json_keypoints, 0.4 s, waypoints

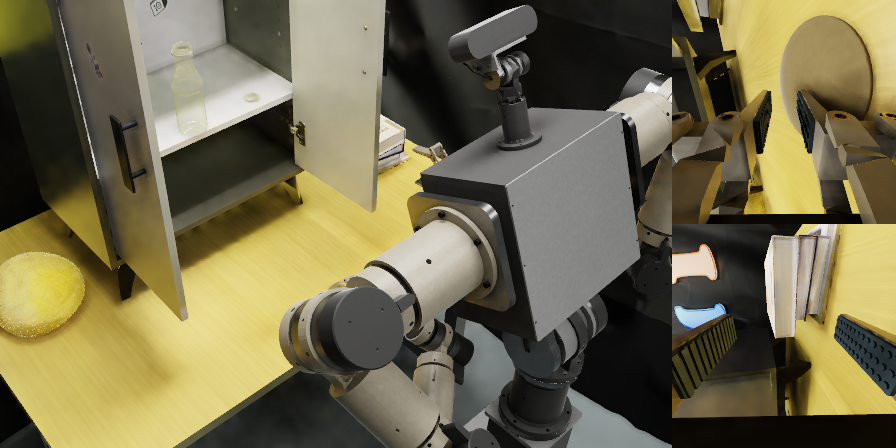R 563 -233 121, 99 -2 -17, -17 0 -99, 76. L 438 102 28, 84 -23 -49, -47 13 -87, 21. Base. Camera -449 936 1248, 56 -51 -65, -67 -74 0
{"right": {"points": [444.5, -230.9, 141.3, 570.9, -232.8, 167.8, 554.5, -232.7, 73.6]}, "left": {"points": [337.0, 129.5, 86.8, 428.5, 104.9, 10.2, 448.0, 99.6, 46.3]}, "base": [0.0, 0.0, 0.000]}

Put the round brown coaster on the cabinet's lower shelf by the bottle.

{"right": {"points": [444.5, -231.1, 141.4, 570.9, -233.0, 167.9, 554.4, -232.8, 73.7]}, "left": {"points": [338.5, 129.2, 87.3, 429.5, 105.1, 9.9, 449.8, 99.6, 47.4]}}
